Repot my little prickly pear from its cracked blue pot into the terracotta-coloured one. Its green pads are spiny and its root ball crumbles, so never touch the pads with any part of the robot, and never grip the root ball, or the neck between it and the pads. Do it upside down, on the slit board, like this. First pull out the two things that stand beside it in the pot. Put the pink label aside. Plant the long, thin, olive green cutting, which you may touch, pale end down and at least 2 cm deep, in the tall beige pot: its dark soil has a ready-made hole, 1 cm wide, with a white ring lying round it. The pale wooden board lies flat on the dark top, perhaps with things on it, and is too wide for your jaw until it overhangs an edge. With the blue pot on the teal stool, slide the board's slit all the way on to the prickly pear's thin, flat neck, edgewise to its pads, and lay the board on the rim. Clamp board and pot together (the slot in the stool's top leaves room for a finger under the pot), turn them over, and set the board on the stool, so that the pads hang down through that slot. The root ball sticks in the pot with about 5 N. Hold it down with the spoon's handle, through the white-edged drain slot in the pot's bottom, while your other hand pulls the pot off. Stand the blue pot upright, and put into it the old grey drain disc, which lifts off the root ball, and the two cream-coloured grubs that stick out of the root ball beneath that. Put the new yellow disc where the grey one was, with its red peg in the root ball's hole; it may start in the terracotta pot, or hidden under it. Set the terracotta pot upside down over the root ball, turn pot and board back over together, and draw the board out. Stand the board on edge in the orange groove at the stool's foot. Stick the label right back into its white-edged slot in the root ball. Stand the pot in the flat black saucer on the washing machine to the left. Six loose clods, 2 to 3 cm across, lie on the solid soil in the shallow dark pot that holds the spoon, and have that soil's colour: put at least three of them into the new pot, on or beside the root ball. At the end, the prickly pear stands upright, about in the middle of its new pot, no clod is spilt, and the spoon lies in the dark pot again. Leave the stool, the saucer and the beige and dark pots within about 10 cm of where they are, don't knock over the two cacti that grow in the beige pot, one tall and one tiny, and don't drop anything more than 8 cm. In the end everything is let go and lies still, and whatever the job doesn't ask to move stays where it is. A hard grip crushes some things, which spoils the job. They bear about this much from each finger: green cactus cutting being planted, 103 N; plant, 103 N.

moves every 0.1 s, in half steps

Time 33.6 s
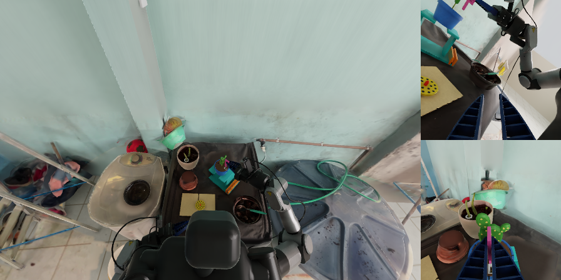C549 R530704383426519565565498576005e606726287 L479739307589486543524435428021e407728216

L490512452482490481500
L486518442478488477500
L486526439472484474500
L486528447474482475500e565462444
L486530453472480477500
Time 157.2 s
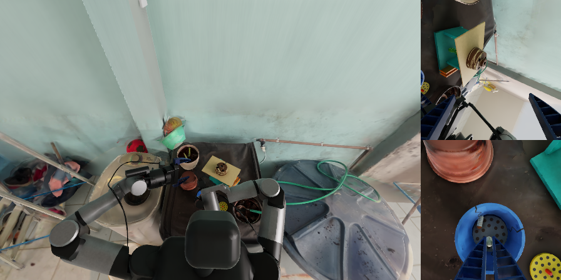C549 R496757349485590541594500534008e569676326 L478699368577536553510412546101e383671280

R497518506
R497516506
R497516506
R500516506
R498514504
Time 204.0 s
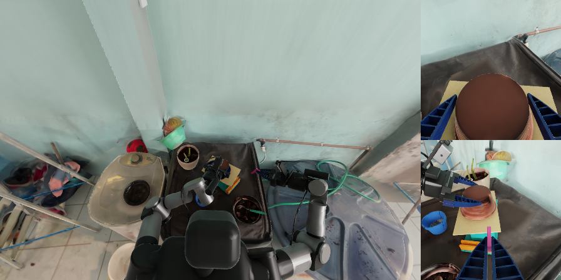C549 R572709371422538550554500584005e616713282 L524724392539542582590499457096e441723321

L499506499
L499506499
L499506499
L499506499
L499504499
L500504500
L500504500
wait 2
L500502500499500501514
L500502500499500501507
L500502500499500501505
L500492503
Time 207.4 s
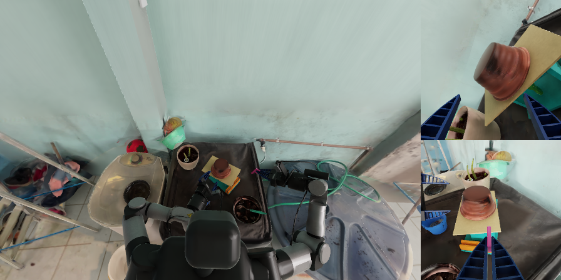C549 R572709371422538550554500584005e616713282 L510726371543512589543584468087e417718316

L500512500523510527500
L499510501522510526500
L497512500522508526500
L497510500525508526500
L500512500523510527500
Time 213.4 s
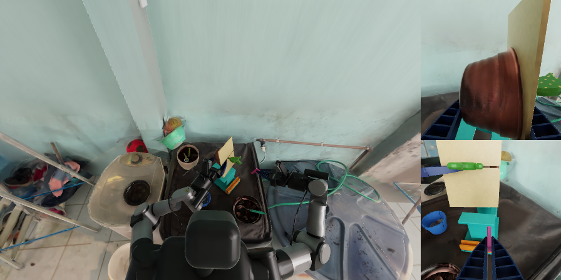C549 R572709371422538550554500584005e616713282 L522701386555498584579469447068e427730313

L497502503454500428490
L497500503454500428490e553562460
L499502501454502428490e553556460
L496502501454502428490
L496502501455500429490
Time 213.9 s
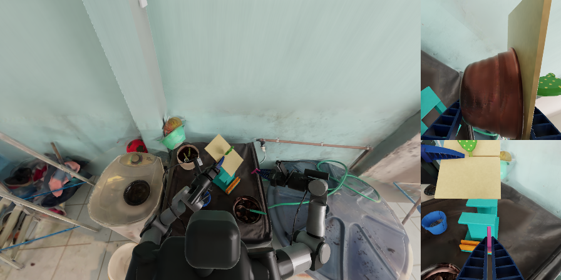C549 R572709371422538550554500584005e616713282 L522701387554498584537411474068e439743304

L499502501454500428490
L500502500454502428490e535520475
L497502503474500458490e507506493
L497500503495500491490
hold
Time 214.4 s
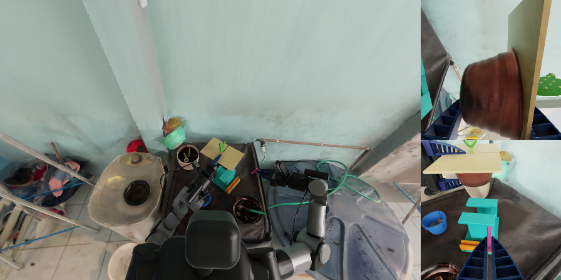C549 R572709371422538550554500584005e616713282 L521701387554498584501400498068e446747299

hold
hold
hold
L501528499501504499490
L503558497501508499490
L500576497497508503490e447510479
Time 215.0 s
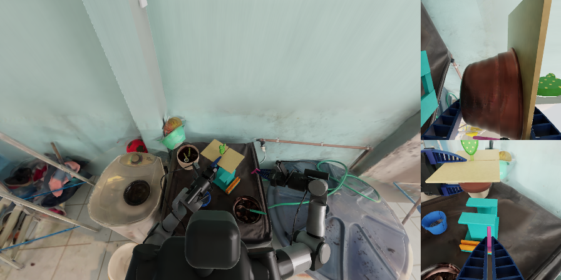C549 R572709371422538550554500584005e616713282 L522707386557497582499400497068e442749297

L500574497497508503490e445504483
L502566496500508503490
L502564496499508501490
L500544497
L499534499
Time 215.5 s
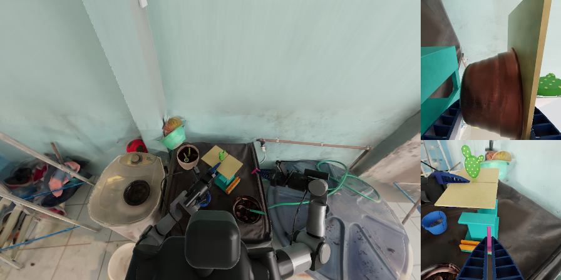C549 R572709371422538550554500584005e616713282 L522720386562498579500400497068e433750293

L501530499500502500490
L500530500e485500495
L499526499e486498497
L501516499
L501512499
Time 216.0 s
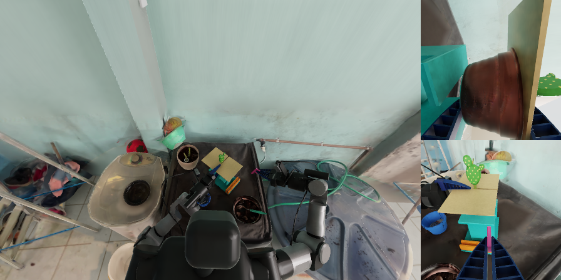C549 R572709371422538550554500584005e616713282 L522725386562497578500400496068e431751291

L501512499
L501514499
L501512499
L500514497
L501514499
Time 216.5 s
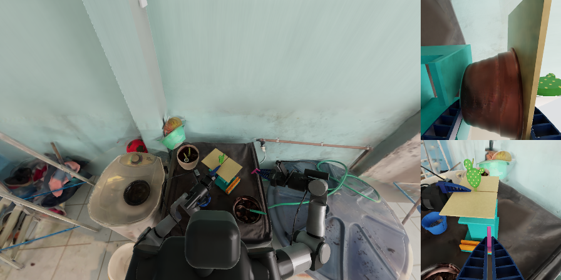C549 R572709371422538550554500584005e616713282 L522728386562497578500400497068e431751290

L501510499
L501506499
hold
Le494496503
Le493496504
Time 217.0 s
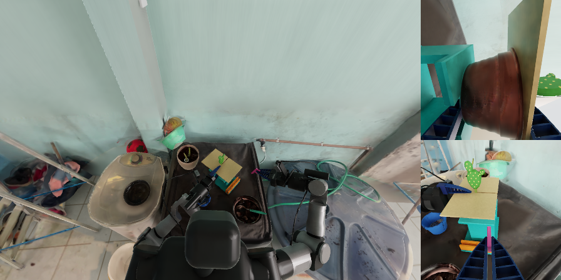C549 R572709371422538550554500584005e616713282 L522729386562497578500400497068e431751290

hold
hold
hold
L500500500497502500514
L500500500497502500509
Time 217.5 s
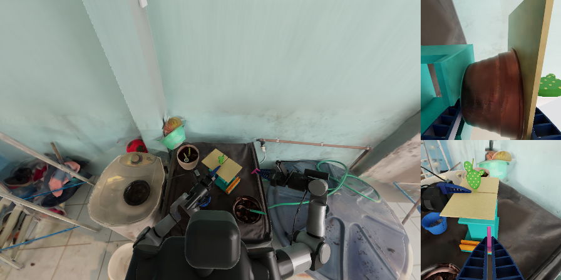C549 R572709371422538550554500584005e616713282 L522729386563498578500400497073e430751291

L501500499500500500506
hold
hold
hold
L481502477
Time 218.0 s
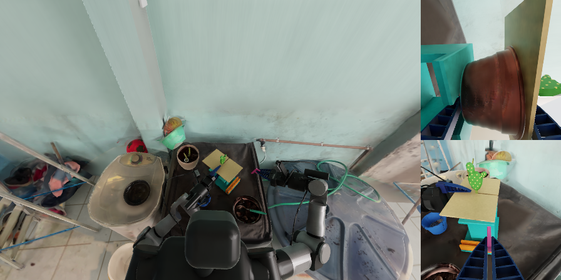C549 R572709371422538550554500584005e616713282 L522728385563497578500400497077e429751290

L462502454
L459506454
L454502458500500500500
L449498455501502499500
L460498466
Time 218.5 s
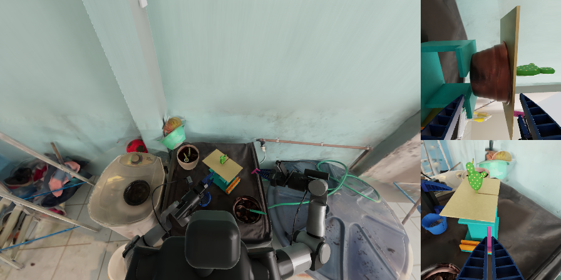C549 R572709371422538550554500584005e616713282 L511728373564497577500400496077e417750281

L465490500500514500500
L461480526500528500500
L468484530504516504500
L474486525503514506460
L477484519500520500460
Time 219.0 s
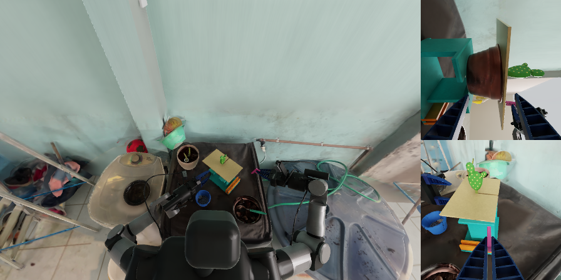C549 R572709371422538550554500584005e616713282 L504725376576497564498400497053e400733289

L467484529503516503473
L485494514500510503492
L488494514501508504500
L488490511501510501500
L483492517501508501500
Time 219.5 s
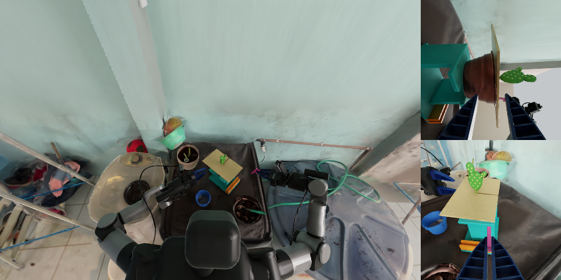C549 R572709371422538550554500584005e616713282 L499722380583497556499400497037e393716297

L488494511501506501500
L491496511501506501500
L494494508
L491496508501504501500
L493494507501506501500
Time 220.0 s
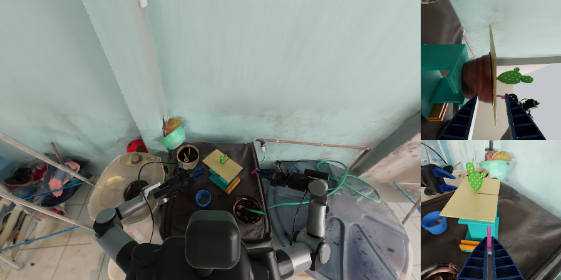C549 R572709371422538550554500584005e616713282 L497721382586497552499400497037e393709300

L490496510
L494496506
hold
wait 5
L514498509499502501500
L526498516496504501500
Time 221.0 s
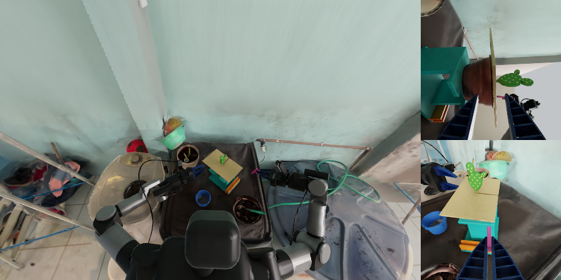C549 R572709371422538550554500584005e616713282 L498721384586499550500400498037e393706302

L521496510
L518498508
L520500509499500501500
L522498509
L513498505
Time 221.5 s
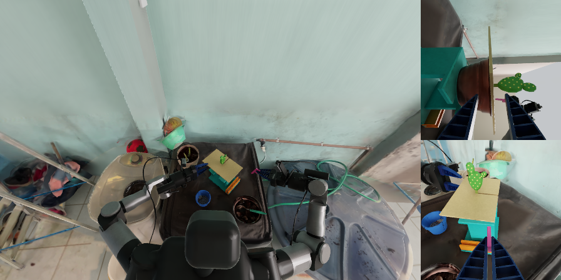C549 R572709371422538550554500584005e616713282 L502720386587500550500400499037e397705306

L510500505499502501500
L511502506
L511498506
L511500503
L510500505499500501500
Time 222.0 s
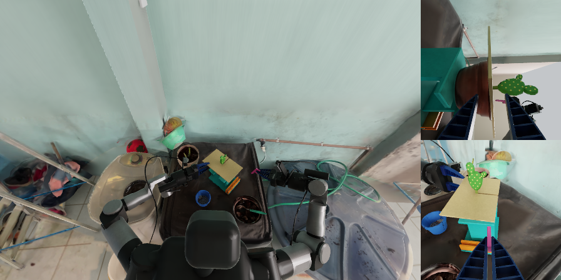C549 R572709371422538550554500584005e616713282 L505720387587501549501400499037e398705308

L511500506
L510500505
L507502502
L503502500
L500500500499500501464
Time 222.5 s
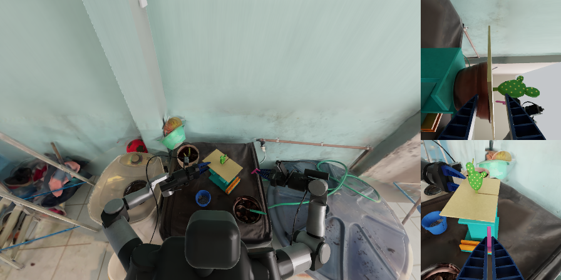C549 R572709371422538550554500584005e616713282 L506720388587501549502400500029e399704309

L500500500499500501464
L500500500500500500478
hold
hold
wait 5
L492498491
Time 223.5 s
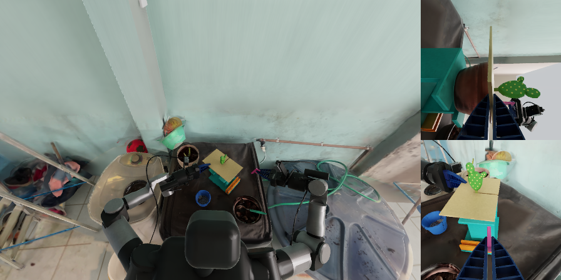C549 R572709371422538550554500584005e616713282 L506720388587502549502400500004e399704308

L482498481
L470498468
L464498459
L461498459
L461500459
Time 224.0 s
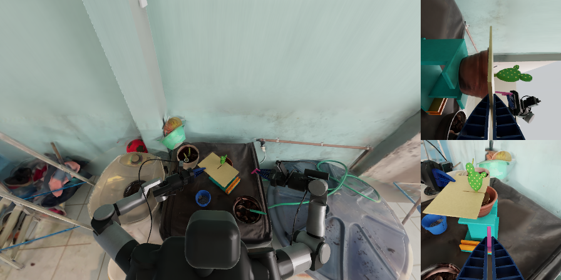C549 R572709371422538550554500584005e616713282 L498719379587502549502400500004e391702300

L457498455
L456496451
L466486447511502503497
L479476440522504506497
L499474446528504509497
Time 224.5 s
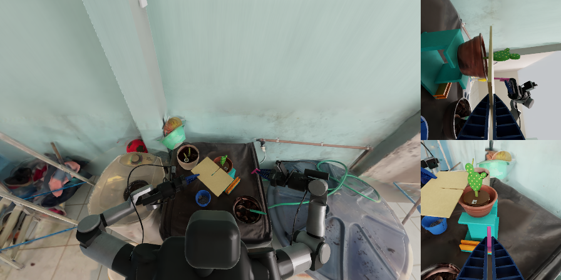C549 R572709371422538550554500584005e616713282 L490715366588499547505401489004e384700288

L511478456532504511497
L521478464534502512497
L525478465534502515497
L529478467532502516497
L530478471531500518497
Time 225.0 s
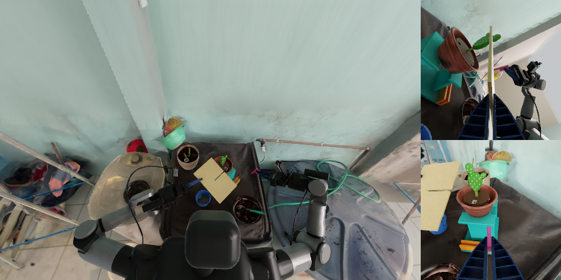C549 R572709371422538550554500584005e616713282 L496710357589498545519411459004e383702285

L536480474531500521497
L540480478531500521497
L544482486531498523497
L547484489529496525497
L551488493526496528497
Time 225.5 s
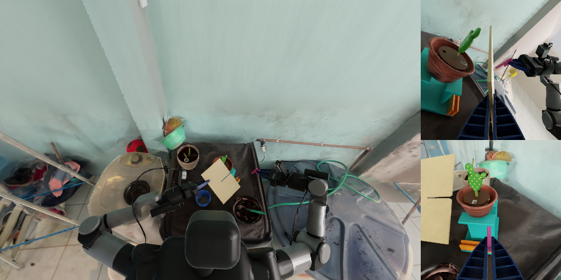C549 R572709371422538550554500584005e616713282 L506707354587506549539431439004e386702292

L555490497523496527497
L555494503523496527497e542498565
L555498506523496530497e551502568
L555504509520494530497
L555504511520494530497
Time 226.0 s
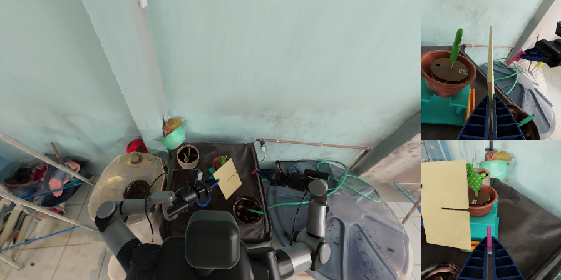C549 R572709371422538550554500584005e616713282 L519708356580519557559457431004e398701308

L555508514520494530497
L553512521520492530497
L549514520519492526497
L539512518516494523497
L531510515512496519497
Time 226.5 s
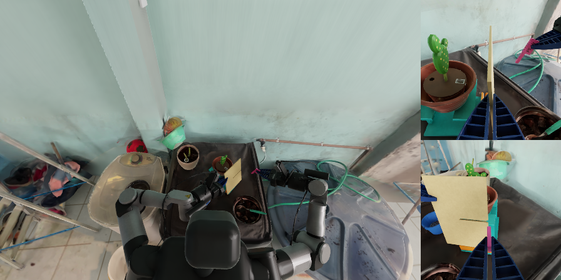C549 R572709371422538550554500584005e616713282 L530712361570528565570484431004e416699321

L517504509507498510497
L513504507505498509497
L512506510508496512497
L515506507508496509497
L513504507507496507497
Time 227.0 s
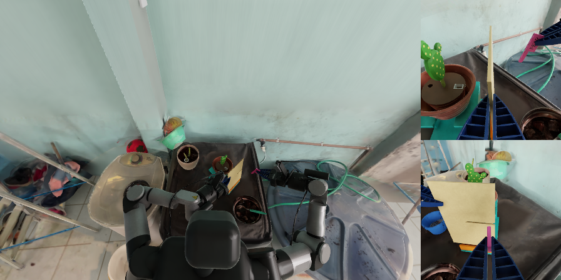C549 R572709371422538550554500584005e616713282 L534714363566530569573494432004e423697325

L510504507504498507497
L508502506506498506497
L507504507504498504497
L508504506503498506497
L506502506504498507497
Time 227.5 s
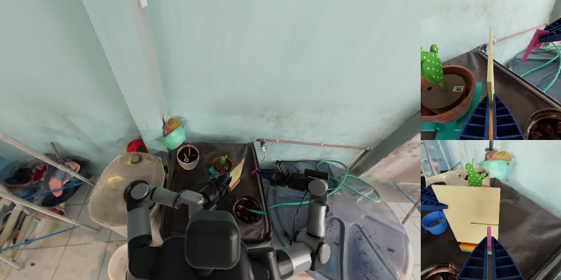C549 R572709371422538550554500584005e616713282 L536715365563531571575500433004e427697326

L504500502
hold
hold
hold
L501510501
L501522501501500499497
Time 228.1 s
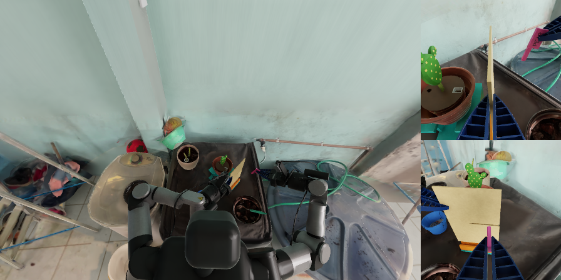C549 R572709371422538550554500584005e616713282 L536716365563530572575502433004e429697326

L499528501
L499528501
L503524497501500501497
L506522494503500503497
L506520494501500504497
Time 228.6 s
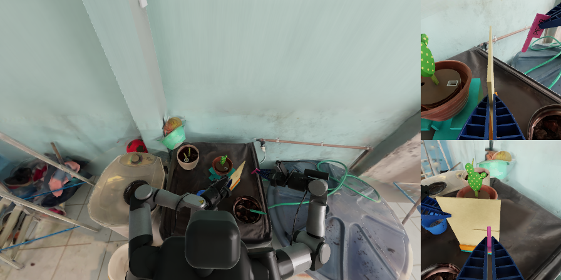C549 R572709371422538550554500584005e616713282 L537722365563530572574504433004e429701326

L503516497501498504497
L503512497
L504510496503500503497
L503510497
L503510497503500503497
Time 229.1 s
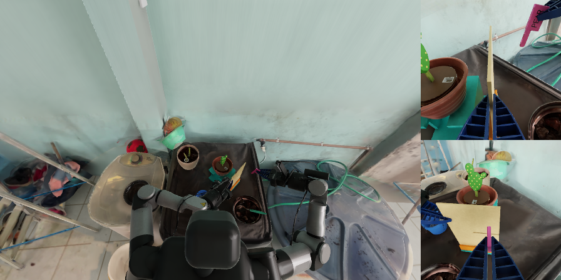C549 R572709371422538550554500584005e616713282 L538725364562530573575507434004e431702326

L503510497
L501508499
L500504500
hold
hold
hold
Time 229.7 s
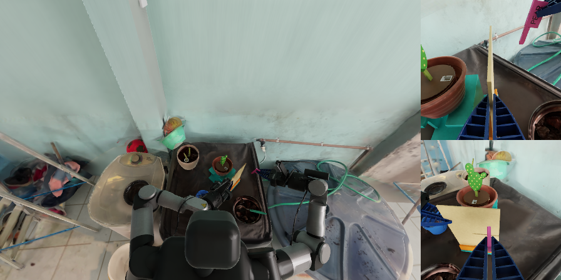C549 R572709371422538550554500584005e616713282 L538726364561530573575508434004e432703326

R483478502499504499496 L500502500500500500519
R466454505496508498496 L500502500500500500519
R460446505497506494496 L500502500500500500514
R454454510496504496496
R446458516494502497496
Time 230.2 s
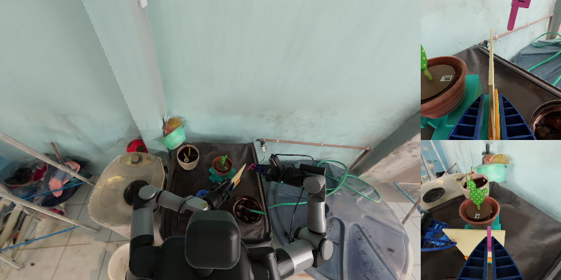C549 R563699373425541552558504581005e617707285 L538726364561530573575508434021e432703326

R450462514494500497496
R446480518494500494496 L482490478
R437498524493500493496 L464482457
R437506521492500494496e479490542 L463480452
R441516520495502491496e479494536 L481490474
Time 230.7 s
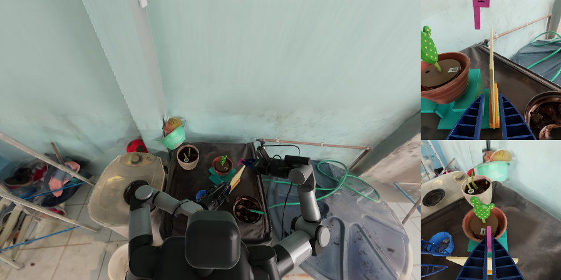C549 R549696378428548550560507580005e614701295 L533723357561530573575508434021e429702326

R442528517495504489496 L493496493
R444530514495504489496
R466518508499500493496
R473516506499502493496
R476518509497506491496
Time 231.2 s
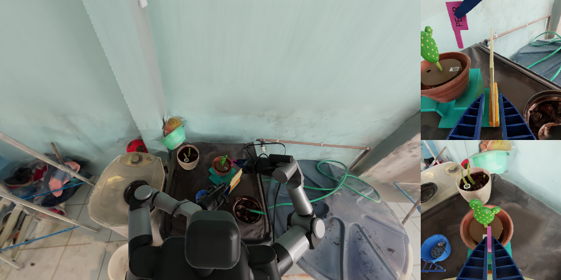C549 R540702381434556551564505577005e611700300 L532723356561530573575508434021e428702325

R473518504499502493496
R479514504500502494496
R484512504499502496496
R486508502499502496496
R489508503
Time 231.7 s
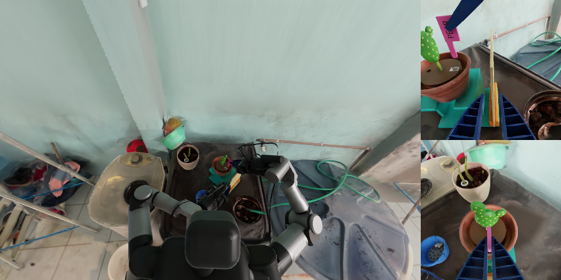C549 R535706382438559552566503575005e609699302 L532723356561530573575508434021e428702325

R490508501500500497496
R491508503500502497496
R491506503
R490504501500500497496
R493504501
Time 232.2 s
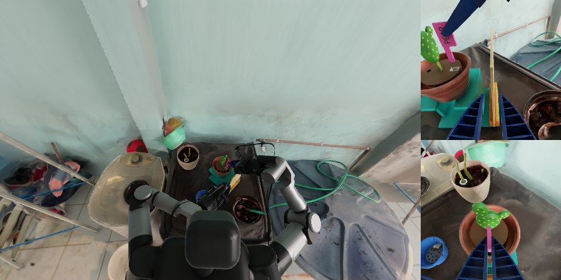C549 R533707383440560552567501575005e608699304 L532723356561530573575508434021e428702325

hold
hold
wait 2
R500510500499500499505
R499518501499498499500
R499524501
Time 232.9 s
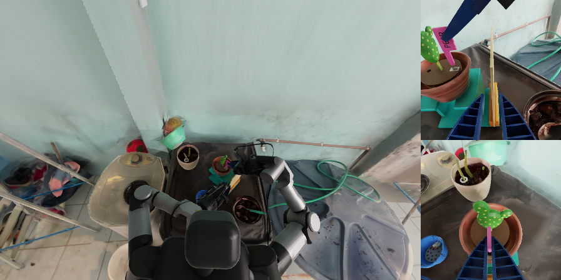C549 R533709383440561552566501575005e608699304 L532723356561530573575508434021e428702325

R500526500
R500516500
R500514500
R500516500
R500518500
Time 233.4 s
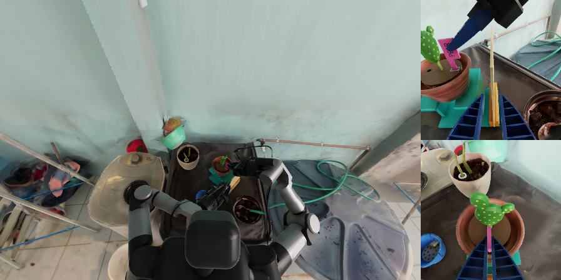C549 R533714383440561551566501575005e608702303 L532723356561530573575508434021e428702325

R500516500
R500516500
R500516500
R500512500
R500506500
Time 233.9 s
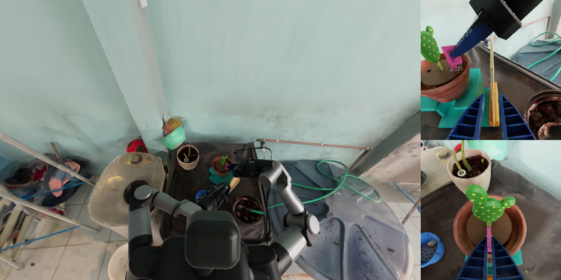C549 R533717383440561552566501575005e608704302 L532723356561530573575508434021e427701325

hold
hold
hold
R500502500500500500515 L480490516490500501500
R500500500500500500515 L457480533480498502500
R500498500500500500510 L451466541484496501500
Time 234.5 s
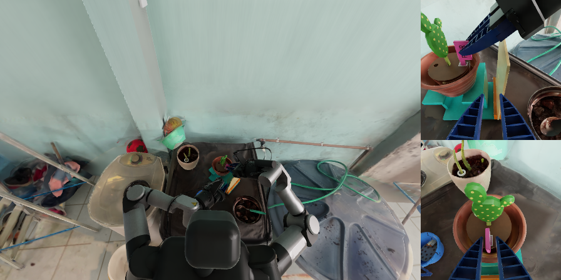C549 R533717383440561552566501575018e608704301 L526722360560538570575503434021e421696324

L454468544484498501500
L453474550480500502500
L456472553483498502500
R515480481499502499500 L460476554484498501500
R531462463499504496500 L462482556483498500500
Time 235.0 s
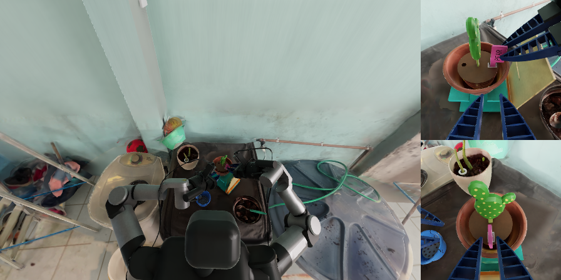C549 R534715380441562551566502575019e610702300 L515717371559552561575493434021e410686319

R536454460500506494500 L460482560483498500500
R530466450495512491500 L464484558483500497500
R526474440492516488500 L464486561483498497500
R520474437493516487500 L464490561483498497500
R524488438490514490511 L466490560486500494500e506510506
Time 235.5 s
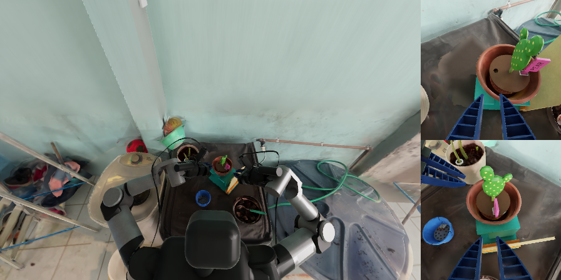C549 R541708366453570553575501566021e615692294 L506715385560560552574481436021e408683317

R527502436486512491511 L464494558485500493500e510518507
R530512436483514494506 L465500556483500494500
R528522440485510495500 L462498556485500493500
R530534444483508497500 L460498554485500490500
R530538447482510498500 L459500556485498490500
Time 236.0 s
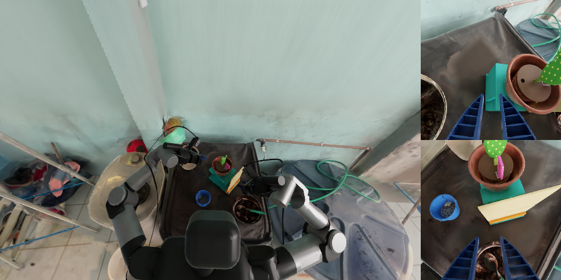C549 R548713350460580546581507558029e620688286 L496714399565563542571468438021e412686319

R530544450480508497500 L476500533490498495500
R528548451482504495500 L495498510
R525550451482504498500 L506494500
R522554454480504497500e511506465 L504496502
R522556457479502495500e511500468 L503496500
